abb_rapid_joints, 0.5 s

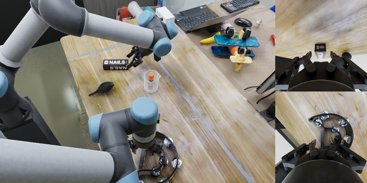R joints -190 -84 129 -135 -90 -65, 438 -189 79, 0 0 -100, 82 -57 0, 52. L joints -192 -41 67 -71 -80 10, 597 307 50, -65 30 -70, -43 -90 1, 72. Camera 282 -475 866, 26 56 -79, 90 -43 0
T_ROB_R: MoveAbsJ [-189.8,-84.1,129.0,-135.0,-90.0,-65.0], vmax, fine, tool0;
T_ROB_R: g_MoveTo 51.6;
T_ROB_L: MoveAbsJ [-191.6,-41.3,66.8,-70.7,-80.4,10.1], vmax, fine, tool0;
T_ROB_L: g_MoveTo 71.7;

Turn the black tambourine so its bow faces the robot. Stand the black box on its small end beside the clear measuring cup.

T_ROB_R: MoveAbsJ [-189.9,-78.4,131.7,-143.5,-90.0,-65.9], vmax, fine, tool0;
T_ROB_R: g_MoveTo 47.7;
T_ROB_L: MoveAbsJ [-190.8,-43.4,74.8,-77.2,-80.0,10.4], vmax, fine, tool0;
T_ROB_L: g_MoveTo 68.0;
